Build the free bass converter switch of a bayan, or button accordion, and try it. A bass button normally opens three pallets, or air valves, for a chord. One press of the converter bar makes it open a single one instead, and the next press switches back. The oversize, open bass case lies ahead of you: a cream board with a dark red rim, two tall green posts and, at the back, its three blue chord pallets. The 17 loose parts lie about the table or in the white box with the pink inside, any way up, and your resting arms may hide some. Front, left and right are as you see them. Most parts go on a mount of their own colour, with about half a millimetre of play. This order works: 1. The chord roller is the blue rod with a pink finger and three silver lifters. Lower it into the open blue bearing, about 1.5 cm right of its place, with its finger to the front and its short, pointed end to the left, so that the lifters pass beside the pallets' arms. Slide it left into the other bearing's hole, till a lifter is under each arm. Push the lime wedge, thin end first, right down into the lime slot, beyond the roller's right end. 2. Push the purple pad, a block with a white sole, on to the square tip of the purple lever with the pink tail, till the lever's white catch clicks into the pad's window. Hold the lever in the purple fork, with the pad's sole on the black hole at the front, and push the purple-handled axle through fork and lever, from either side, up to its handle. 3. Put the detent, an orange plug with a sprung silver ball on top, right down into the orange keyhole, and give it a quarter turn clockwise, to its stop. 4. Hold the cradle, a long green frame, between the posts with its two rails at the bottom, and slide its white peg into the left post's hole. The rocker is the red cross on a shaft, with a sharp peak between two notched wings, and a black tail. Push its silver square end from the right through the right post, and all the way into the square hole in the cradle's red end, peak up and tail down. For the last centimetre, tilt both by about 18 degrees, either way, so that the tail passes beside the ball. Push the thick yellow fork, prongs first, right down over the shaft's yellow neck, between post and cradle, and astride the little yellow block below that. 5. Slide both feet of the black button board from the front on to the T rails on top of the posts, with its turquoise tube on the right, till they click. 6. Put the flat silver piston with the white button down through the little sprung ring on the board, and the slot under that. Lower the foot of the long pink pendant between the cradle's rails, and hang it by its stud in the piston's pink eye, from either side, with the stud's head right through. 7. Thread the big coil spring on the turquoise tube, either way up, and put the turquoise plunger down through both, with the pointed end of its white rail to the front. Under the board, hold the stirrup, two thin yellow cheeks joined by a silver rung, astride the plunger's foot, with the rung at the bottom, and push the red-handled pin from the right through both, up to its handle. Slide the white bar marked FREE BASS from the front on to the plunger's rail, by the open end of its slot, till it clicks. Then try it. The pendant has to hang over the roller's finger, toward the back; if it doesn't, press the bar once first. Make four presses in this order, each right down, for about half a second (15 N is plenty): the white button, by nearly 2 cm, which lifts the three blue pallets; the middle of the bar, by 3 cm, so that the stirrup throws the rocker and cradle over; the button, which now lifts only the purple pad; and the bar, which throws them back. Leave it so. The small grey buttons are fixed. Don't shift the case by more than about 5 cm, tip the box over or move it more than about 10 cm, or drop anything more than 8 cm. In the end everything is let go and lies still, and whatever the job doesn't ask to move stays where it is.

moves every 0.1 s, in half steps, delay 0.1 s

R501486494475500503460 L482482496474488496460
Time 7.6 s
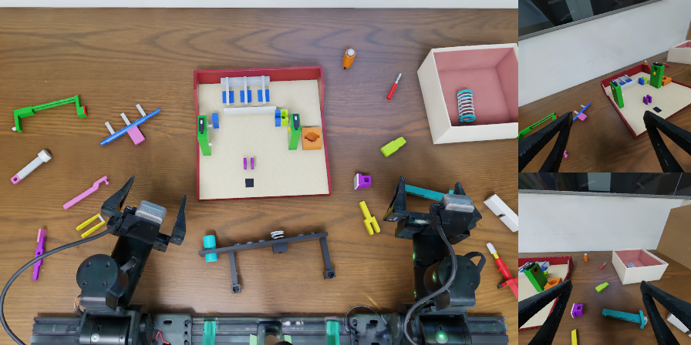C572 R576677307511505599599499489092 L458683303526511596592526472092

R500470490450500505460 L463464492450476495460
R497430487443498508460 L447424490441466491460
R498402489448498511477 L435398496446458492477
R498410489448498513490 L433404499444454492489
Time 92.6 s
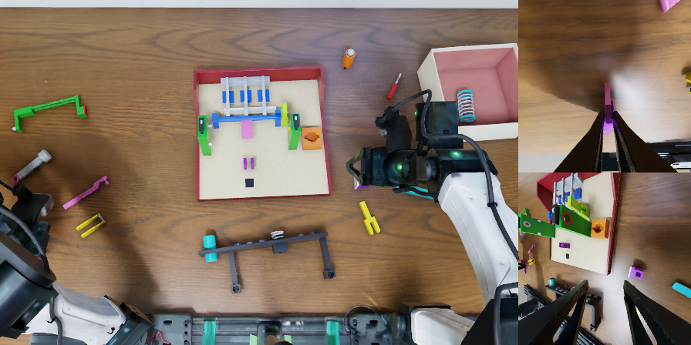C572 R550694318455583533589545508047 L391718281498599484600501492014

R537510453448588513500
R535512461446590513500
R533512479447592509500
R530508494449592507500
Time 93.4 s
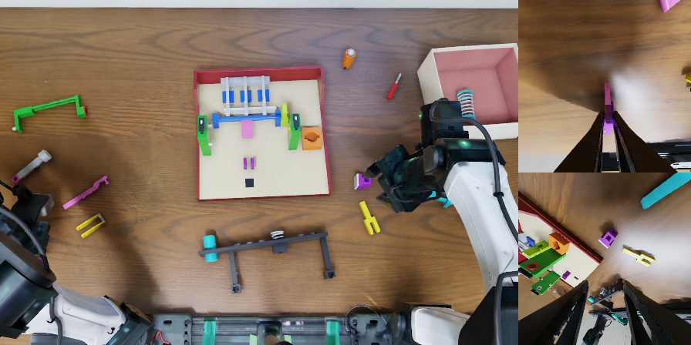C572 R555696310466593515551532420047 L391718281498599484600501492014

R519528543455594492500
R516534540456594488500
R506552528468570489500
R498568516479548491500
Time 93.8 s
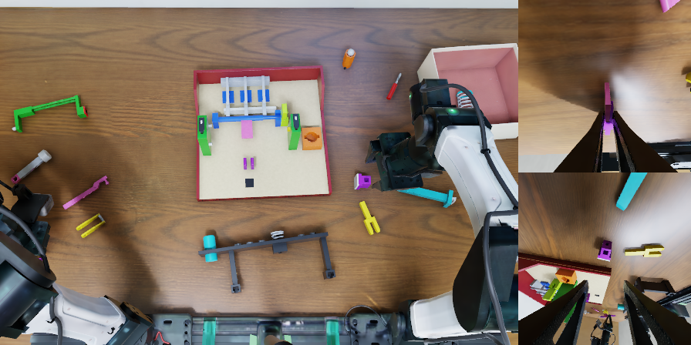C572 R555701317472596505512508401047 L391718281498599484600501492014

R499552506490526492500
R503536486489516493500
R508520483491510494500
R509516488495506495500
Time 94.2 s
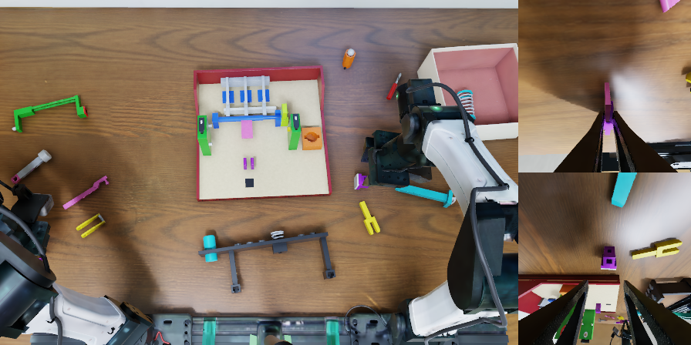C572 R553707319474597504498503400047 L391718281498599484600501492014

R509516488495504495500
R509514488495502495500
R508510490497502495500
R508508493
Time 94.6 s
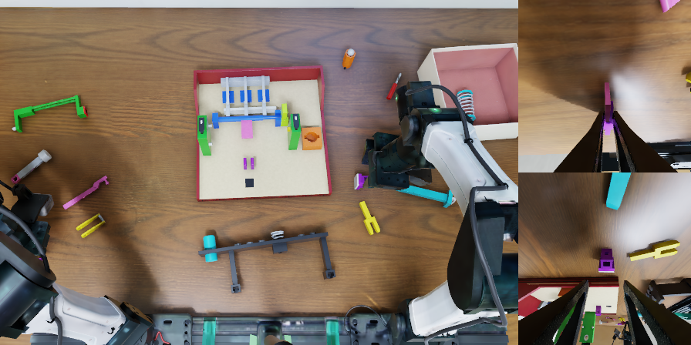C572 R554708318475597503496502400047 L391718281498599484600501492014

R505504497
hold
hold
hold
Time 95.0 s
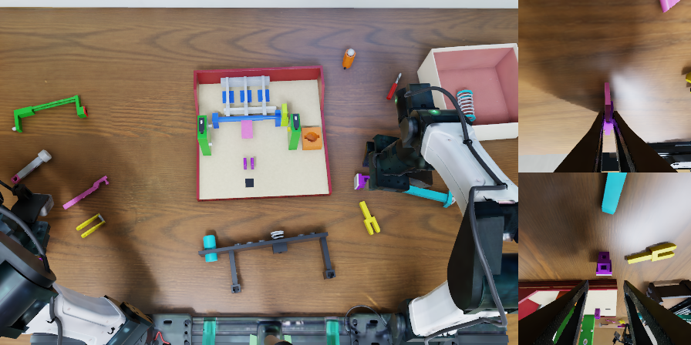C572 R554709318477597502496501400047 L391718281498599484600501492014

R495516503
R492528507502498500500
R490536500
R489534493
R489528495
